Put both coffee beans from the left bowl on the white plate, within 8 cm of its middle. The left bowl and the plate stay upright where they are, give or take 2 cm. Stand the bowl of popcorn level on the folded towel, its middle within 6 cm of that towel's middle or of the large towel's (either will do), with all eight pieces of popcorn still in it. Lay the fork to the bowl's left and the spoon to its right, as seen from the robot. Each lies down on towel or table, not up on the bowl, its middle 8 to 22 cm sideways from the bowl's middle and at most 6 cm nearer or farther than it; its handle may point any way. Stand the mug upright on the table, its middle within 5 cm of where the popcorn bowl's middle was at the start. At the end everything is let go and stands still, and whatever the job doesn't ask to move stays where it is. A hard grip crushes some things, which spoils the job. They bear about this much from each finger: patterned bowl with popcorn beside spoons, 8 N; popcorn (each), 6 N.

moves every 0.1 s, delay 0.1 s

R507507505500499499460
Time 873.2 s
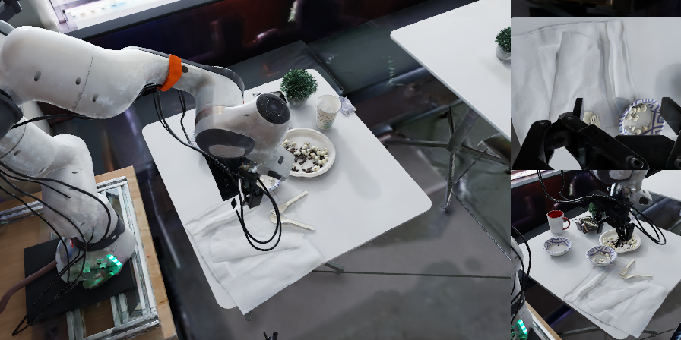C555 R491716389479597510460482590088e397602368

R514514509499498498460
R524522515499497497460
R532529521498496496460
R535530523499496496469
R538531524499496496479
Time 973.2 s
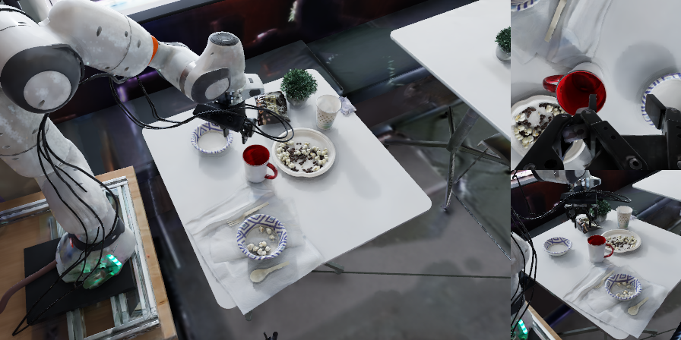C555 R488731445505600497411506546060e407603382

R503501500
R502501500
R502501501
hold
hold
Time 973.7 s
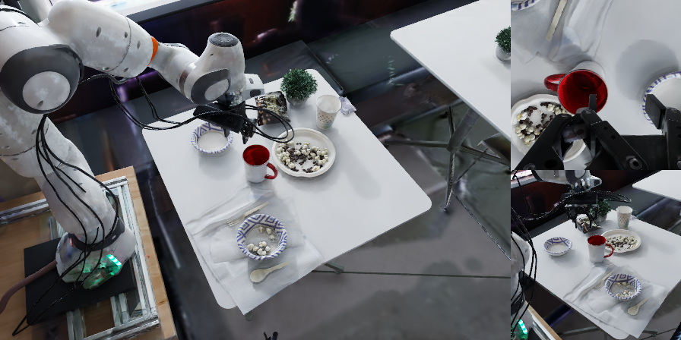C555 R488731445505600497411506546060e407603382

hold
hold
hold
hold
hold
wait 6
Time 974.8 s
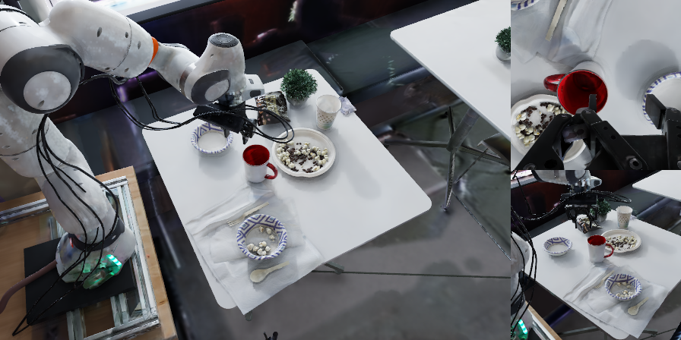C555 R488731445505600497411506546060e408603382

done
